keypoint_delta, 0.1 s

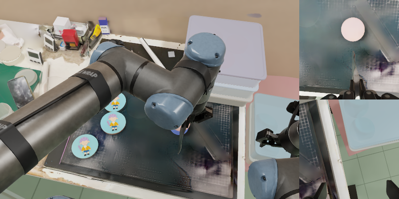R 387 710 268, 7 98 16, 91 0 -41, 88. L 105 646 326, 0 100 0, 99 0 -13, 10. Camera 875, 0 85 53, 100 0 0

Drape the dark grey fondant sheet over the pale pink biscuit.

R500500500 L513489510495500501504500499
